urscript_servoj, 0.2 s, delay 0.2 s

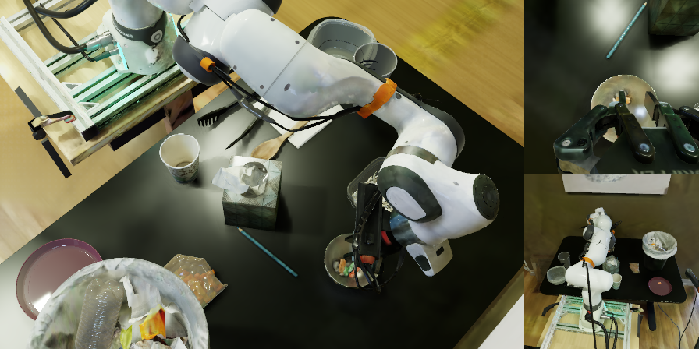R joints -6 73 30 -43 -42 85 -26, 686 17 113, -36 -29 -88, -67 74 3, 32. Camera 863 -366 1168, -35 30 -89, 64 77 0
servoj([-0.0960, 1.2775, 0.5278, -0.7508, -0.7303, 1.4789, -0.4480])
rq_move(162)

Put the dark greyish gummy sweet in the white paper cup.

servoj([0.0173, 1.4507, 0.4833, -0.4581, -0.7422, 1.4401, -0.5734])
